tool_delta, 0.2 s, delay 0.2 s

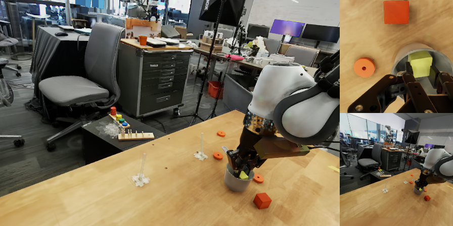R 275 415 461, 0 100 0, -97 0 -24, 29. Camera 464, 6 45 89, 99 -13 0

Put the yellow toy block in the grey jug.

R499499512500499500472
